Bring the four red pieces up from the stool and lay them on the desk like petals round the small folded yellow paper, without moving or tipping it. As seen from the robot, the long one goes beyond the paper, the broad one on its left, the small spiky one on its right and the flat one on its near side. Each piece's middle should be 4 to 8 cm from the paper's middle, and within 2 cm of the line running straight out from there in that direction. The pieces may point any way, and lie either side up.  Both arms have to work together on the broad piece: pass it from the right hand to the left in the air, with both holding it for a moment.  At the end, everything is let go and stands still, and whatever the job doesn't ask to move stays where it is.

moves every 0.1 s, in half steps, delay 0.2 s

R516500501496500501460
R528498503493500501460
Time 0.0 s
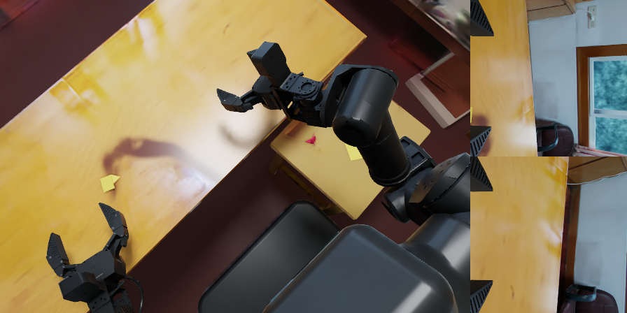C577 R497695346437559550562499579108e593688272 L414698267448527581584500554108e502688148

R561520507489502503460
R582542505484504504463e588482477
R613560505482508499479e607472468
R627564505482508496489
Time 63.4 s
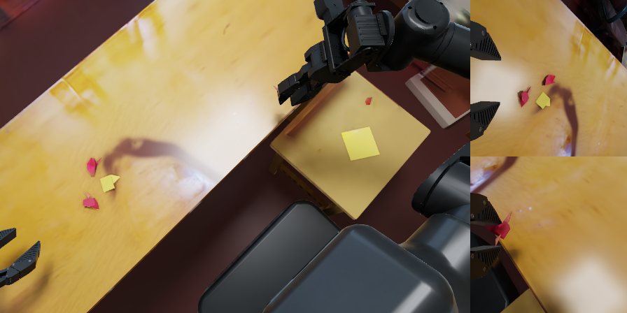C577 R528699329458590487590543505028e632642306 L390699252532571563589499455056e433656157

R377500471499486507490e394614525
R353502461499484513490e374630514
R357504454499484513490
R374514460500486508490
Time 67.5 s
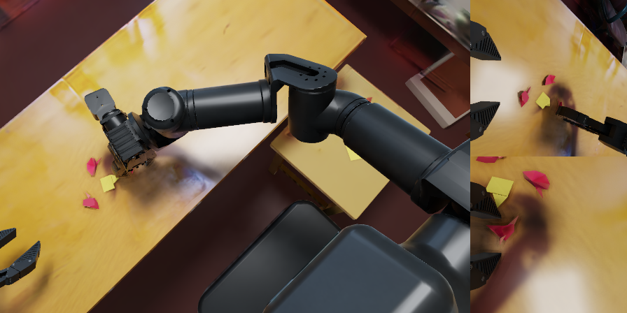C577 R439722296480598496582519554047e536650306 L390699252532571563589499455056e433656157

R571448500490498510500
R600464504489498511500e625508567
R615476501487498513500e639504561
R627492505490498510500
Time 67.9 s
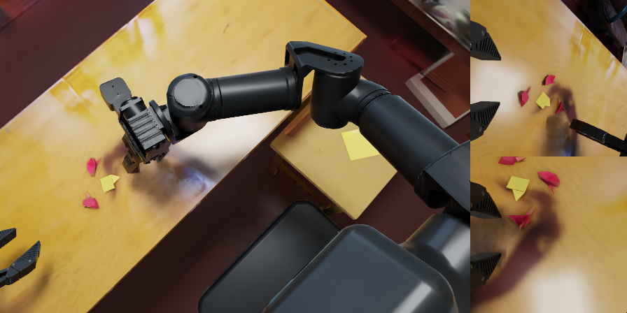C577 R450713296475596491581526553047e549651314 L390699252532571563589499455056e433656157

R626498501492500509500
R626504501494502506500
R626508501494504503500
R626516501499506499500
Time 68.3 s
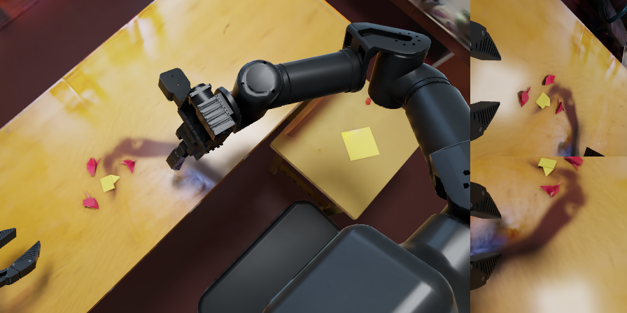C577 R475711297468594485578535552047e577651322 L390699252532571563589499455056e433656157

R624520502503508494500
R623526503506512489500
R623530509510514484500
R620538512513518482500
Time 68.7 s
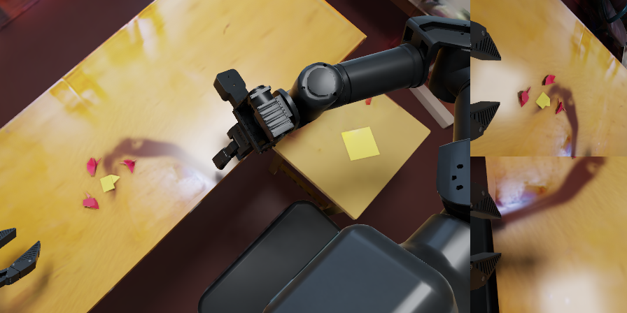C577 R500714297469594487581533548047e602645322 L390699252532571563589499455056e433656157

R620548515515522479500
R615556520517522477500
R609560526518524476500
R601566538518526479500
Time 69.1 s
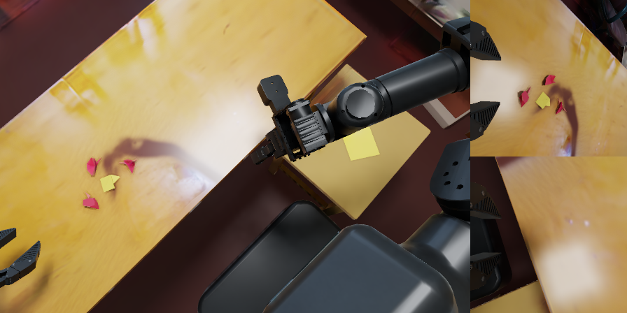C577 R524722302481598502591517538047e616638319 L390699252532571563589499455056e433656157

R595570543517524483500
R595572555515524484500
R591572559515524487500
R585572564515524490500
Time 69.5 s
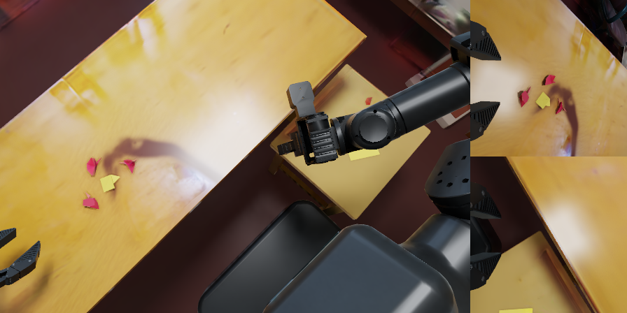C577 R543735312495598518598500522047e621638316 L390699252532571563589499455056e433656157

R584572566514524491500e514518483
R585568570514524491500e511518483
R582568567514524494500
R581564572513522496500
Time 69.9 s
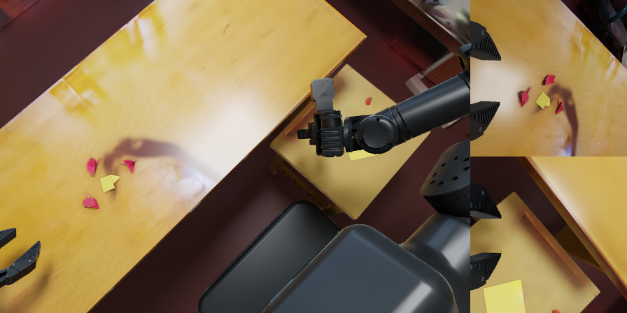C577 R560749326506595529600493505047e624639314 L390699252532571563589499455056e433656157

R584564569513522496500
R587558572513522499500
R590556566511522500500
R597548570511522500500
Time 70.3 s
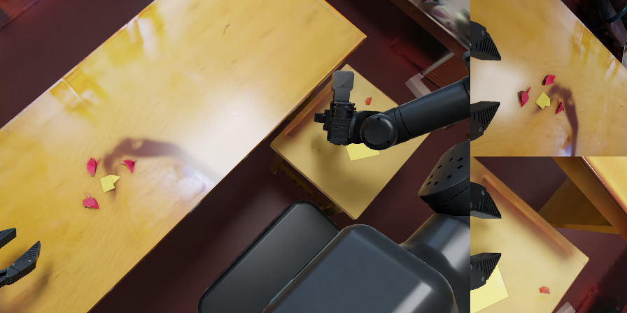C577 R576762341513592538599491488048e625642312 L390699252532571563589499455056e433656157

R597546567510520501500
R598542569510520501500
R598540566510520501500
R591538559509518503500
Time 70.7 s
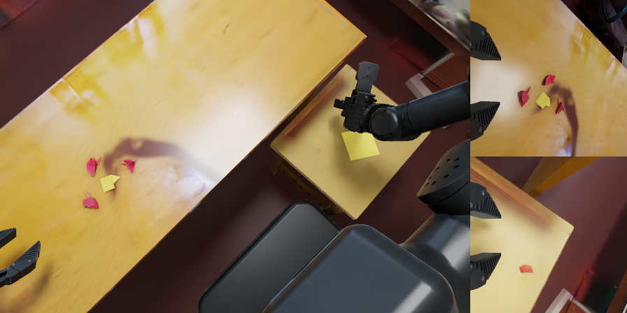C577 R596772355517589542596494473048e626644310 L390699252532571563589499455056e433656157

R582536550507516504500e503528480
R564536538506512503500e498534479
R554540525504510501500
R530536513501506501500
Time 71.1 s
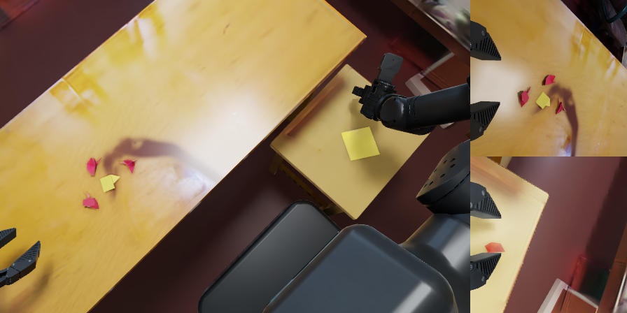C577 R613779367520587545593499462048e625649308 L390699252532571563589499455056e433656157

R513530507
R499516504
R496506501
hold
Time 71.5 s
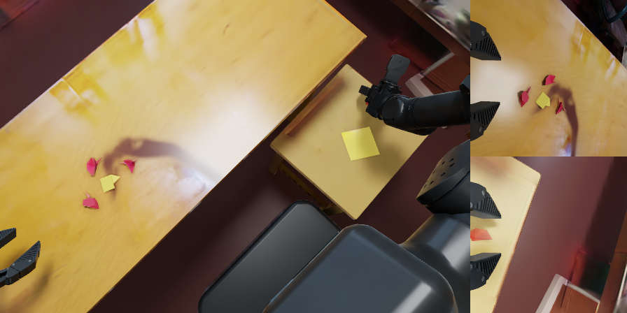C577 R619785370521587545591499459048e624654305 L390699252532571563589499455056e433656157

hold
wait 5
R500512497501502501512
R499524496501502501512
R499526496500502500509
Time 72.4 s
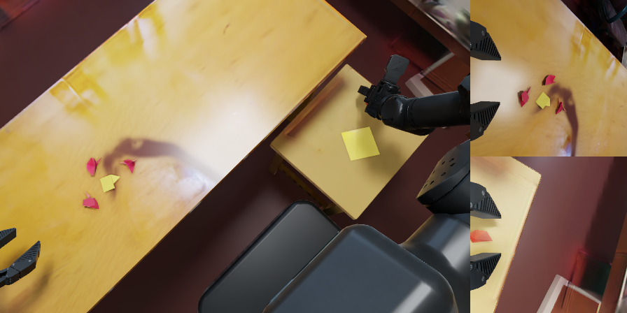C577 R618786370521586546591500459049e623655305 L390699252532571563589499455056e433656157

R500522500
R500516503
R500514500
R500508500
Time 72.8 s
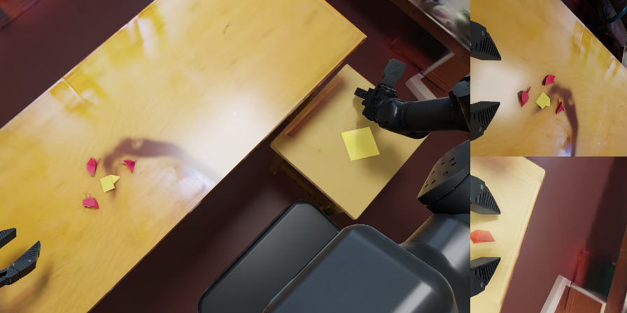C577 R618791369521586546591500458059e620660303 L390699252532571563589499455056e433656157

hold
hold
hold
R500500500500500500460
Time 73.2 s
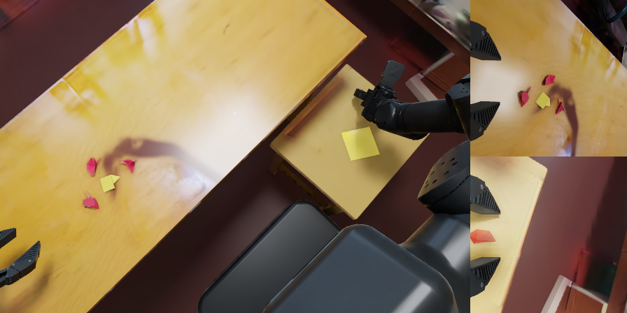C577 R618792369521586546591500458059e619661303 L390699252532571563589499455056e433656157

R501498499500500500460
R501498499500500500460
R499498496499500501476
R499500496499500501487
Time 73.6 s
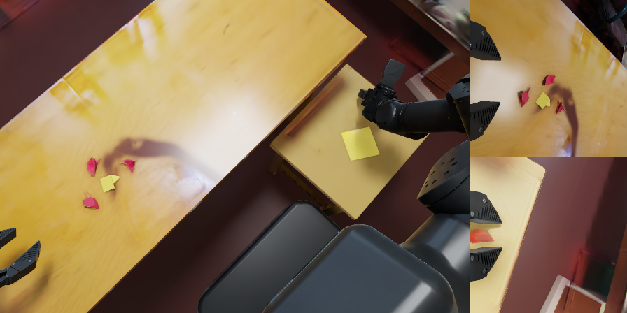C577 R619791370521586546591500458027e620661303 L390699252532571563589499455056e433656157

R499500496499500501493
R500500497500500500493
R500500497500502500493
hold
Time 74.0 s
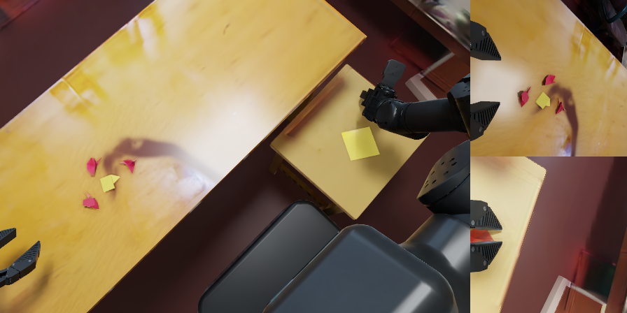C577 R618791369521586546591500458016e620660303 L390699252532571563589499455056e433656157

hold
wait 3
R500492500
R500484500
R504464504
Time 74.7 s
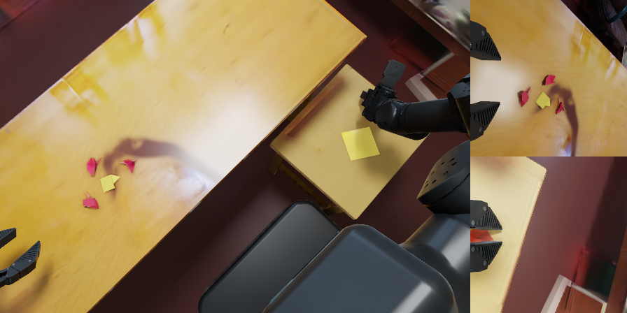C577 R618791369521586546590500457016e620660303 L390699252532571563589499455056e433656157

R504452504
R504468504
R501488501
hold
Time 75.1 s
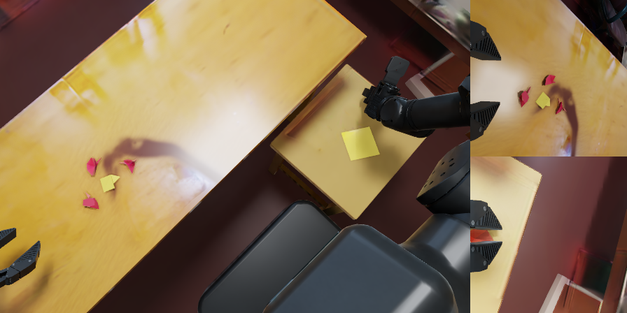C577 R618785369521586546590501457016e624655305 L390699252532571563589499455056e433656157

R503498503
R504498504
R504498504
R503498503
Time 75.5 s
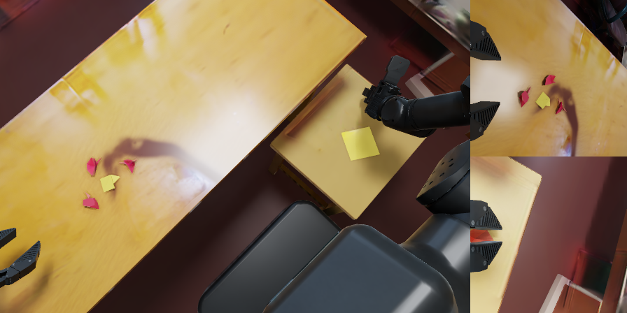C577 R618784369521587546590501457016e624654305 L390699252532571563589499455056e433656157

hold
hold
hold
hold
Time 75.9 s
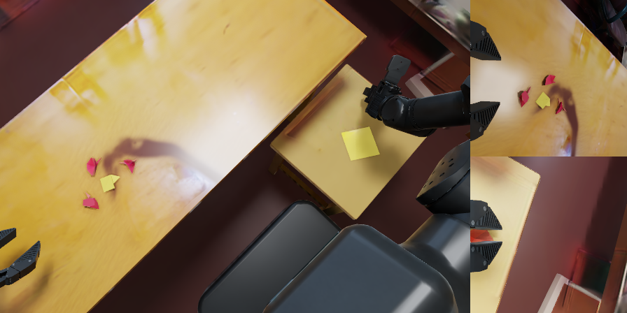C577 R618784369521586546590500457016e624653305 L390699252532571563589499455056e433656157

R497490497499498499490
R493480493
R487480487496498496490
R483484483494498494490
R476486485497498494490
R474486483497498494490
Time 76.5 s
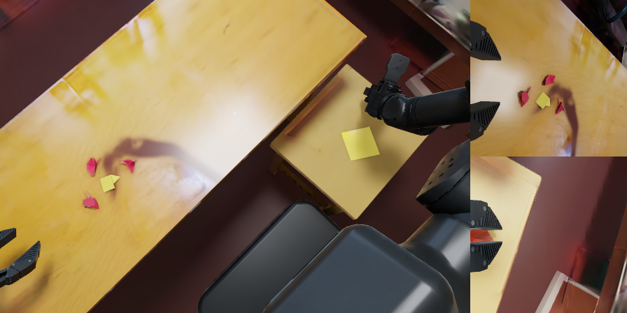C577 R617781367523587544591497458016e625651306 L390699252532571563589499455056e433656157

R473488479494496494490
R473488482496496493490
R472488480496496493490
R469490478494496494490
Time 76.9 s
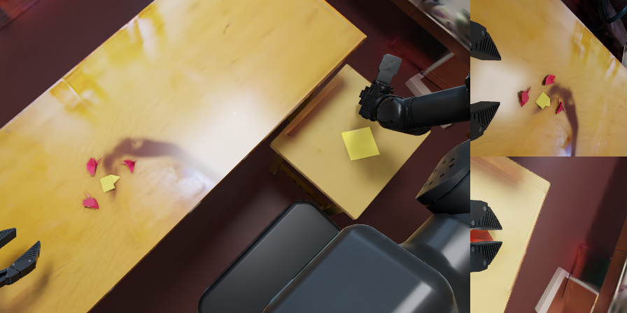C577 R613778364527587542591491459016e625649307 L390699252532571563589499455056e433656157

R469490478494496494490
R470488479494496494490
R469488478493494493490
R469488478493494493490
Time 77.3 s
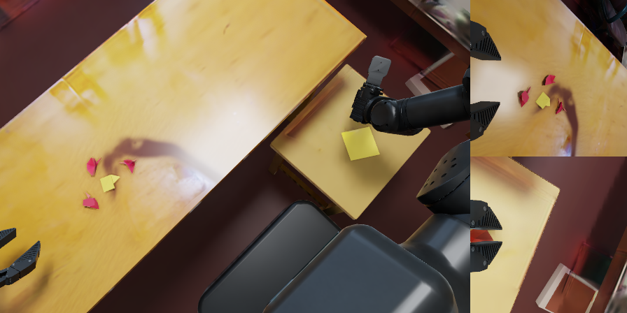C577 R608776360531587539591485462016e625649308 L390699252532571563589499455056e433656157

R466488478494494494490
R466488475493492493490
R463488472493490493490
R462486473493490493490
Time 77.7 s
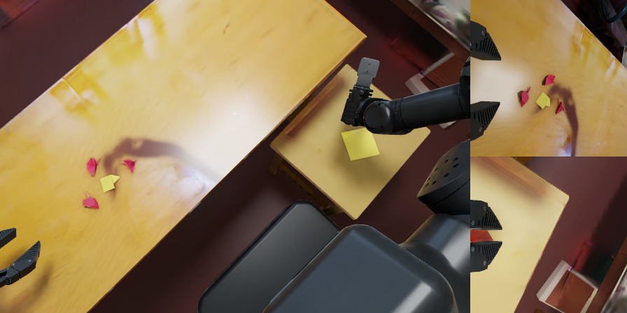C577 R603773355535587536591478466016e623649309 L390699252532571563589499455056e433656157

R459486471490490493490
R457484472491490494490
R455482472491488494490
R455480469489486494490
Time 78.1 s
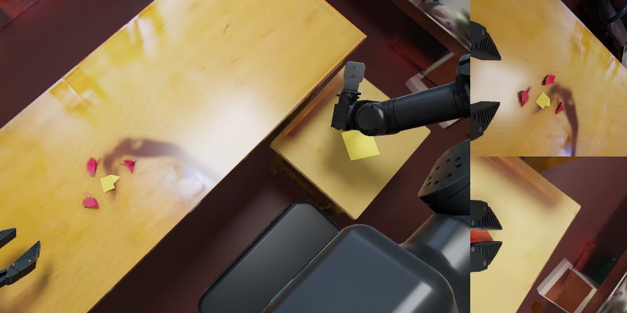C577 R597770350538586533592470473016e622649310 L390699252532571563589499455056e433656157

R452476469489484494490
R453470471489482494490
R449464469487478493490
R447458471487474493490e497494506
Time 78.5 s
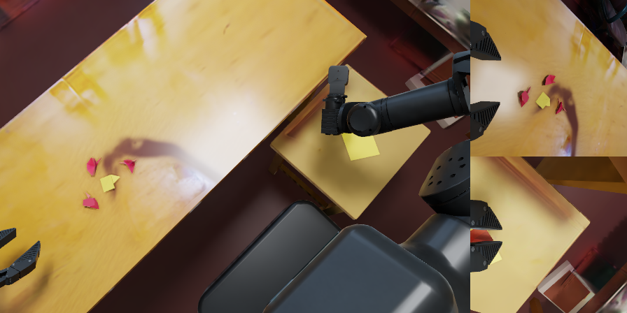C577 R589765343539587530592463485016e621649311 L390699252532571563589499455056e433656157

R439448468484466496490
R435438466483460497490
R433430471483456500490
R432426472483454500490
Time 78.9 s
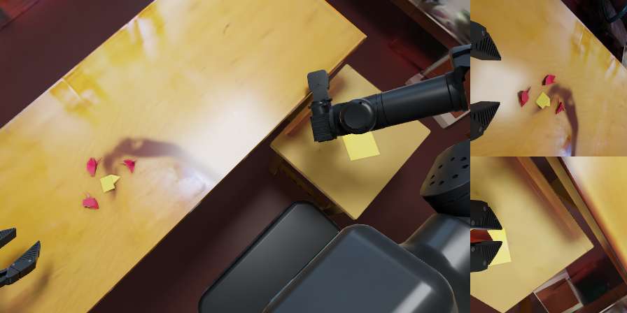C577 R578756336538588528590458510016e620647313 L390699252532571563589499455056e433656157

R435424478487452501490
R433426479489452506490
R439428482490452504490
R436428485492452506490
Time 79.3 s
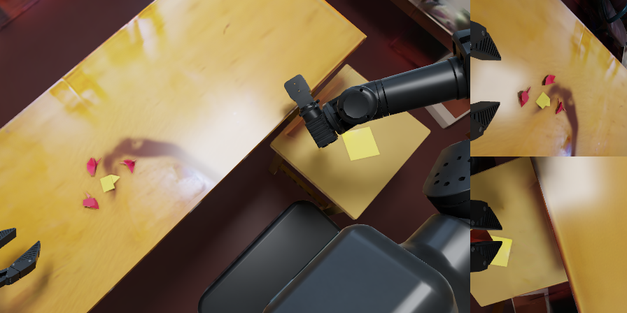C577 R566742329528592529580461545016e619641316 L390699252532571563589499455056e433656157

R433430488494452509490
R432432489496452510490
R436440488496456510490
R438448489497460511490
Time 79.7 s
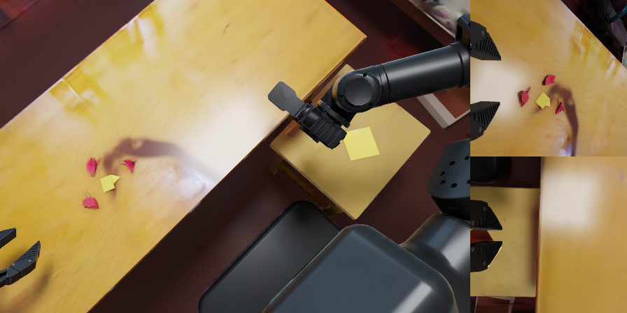C577 R554728325515594530560467573016e618637319 L390699252532571563589499455056e433656157

R441458489499466510490
R445462490500470508490
R445468490499474510490
R446472492499476510490
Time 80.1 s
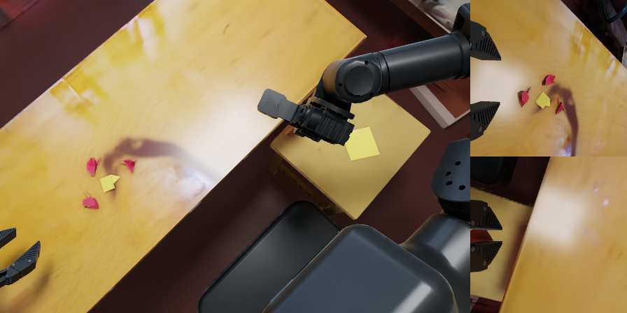C577 R543719323501595530540472587016e615635321 L390699252532571563589499455056e433656157

R449476492501478510490e479494513
R449480495501480510490e480494511
R452482492500480508490
R450486493499482510490
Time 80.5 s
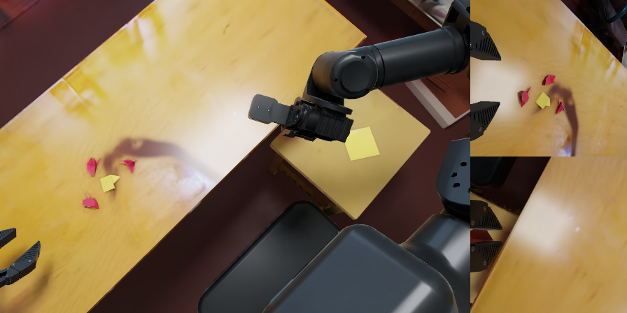C577 R533714321490595528526475593016e611636323 L390699252532571563589499455056e433656157

R450486496500484511490
R452488495501486510490
R452490492500486508490
R450492490499488510490
